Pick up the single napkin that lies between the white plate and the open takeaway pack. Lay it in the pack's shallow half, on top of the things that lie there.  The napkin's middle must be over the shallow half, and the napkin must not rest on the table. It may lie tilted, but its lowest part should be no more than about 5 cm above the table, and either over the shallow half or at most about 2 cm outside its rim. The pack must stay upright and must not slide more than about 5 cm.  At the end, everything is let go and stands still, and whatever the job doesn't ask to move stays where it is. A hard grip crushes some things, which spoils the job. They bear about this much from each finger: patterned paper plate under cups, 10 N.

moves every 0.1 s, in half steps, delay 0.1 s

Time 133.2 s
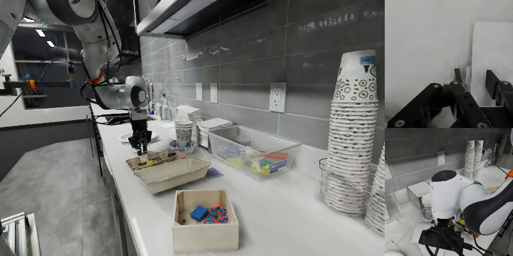C513 R439583473500600501544499590036e423451375

R497502490
R498502492
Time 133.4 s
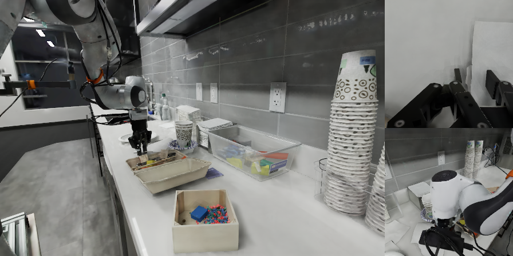C513 R439583472500600501544499590036e423451375

R498504492
R498504494
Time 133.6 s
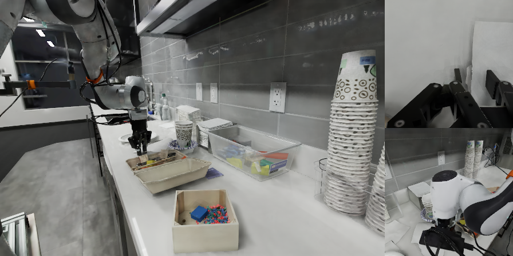C513 R439583472500600501544499590036e423451375

R498502494
R498504494
R498502494498500501464
R499504496498500501465
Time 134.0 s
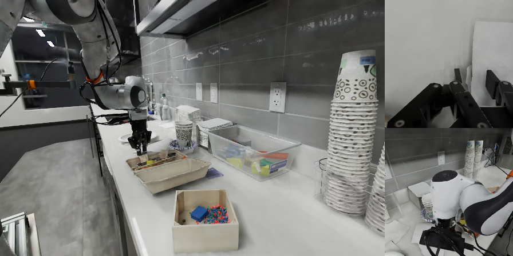C513 R439583472500600501544499590035e423450375

R499504496498500501468
R498504494498500501477
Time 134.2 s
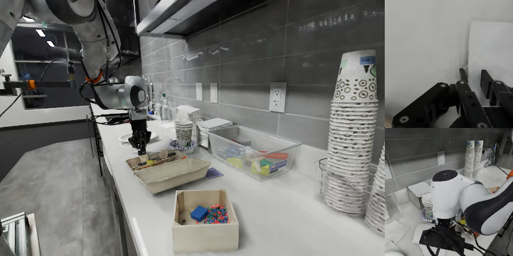C513 R439582472500600501544499590019e422450374

R499506498498500501487
R501506502498500501492
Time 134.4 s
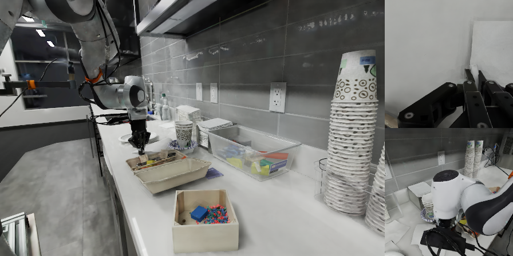C513 R438582471500600500544500590009e422450374

R501506502498500501492
R501506502498500501492
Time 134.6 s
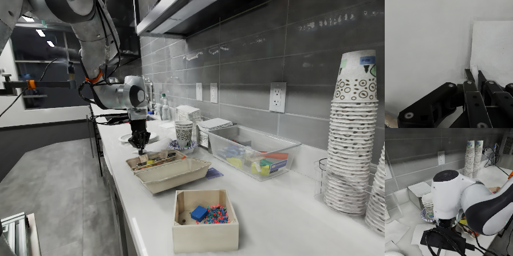C513 R438582471500600500544500590009e422450374

R501506502
R501506502
R501506502
R502506501
R502478499498486501492
R503450497498472501492
R504424491498460501492
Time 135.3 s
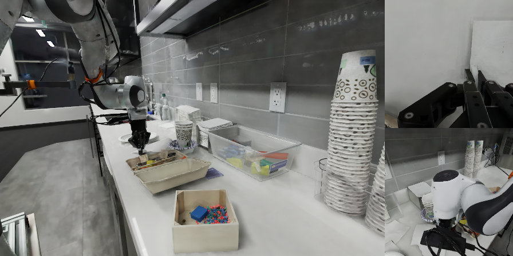C513 R438582471500600500542500591009e422450374

R505398488500452500492
R507388486501450502492
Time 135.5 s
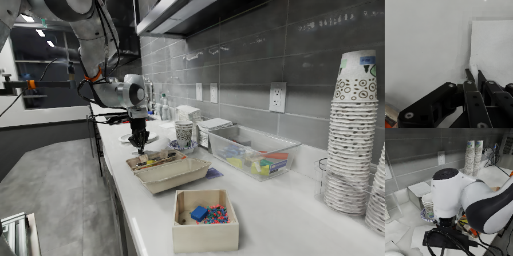C513 R438581470500600499536501593009e422449373

R506388482501450502492
R503394479501450502492
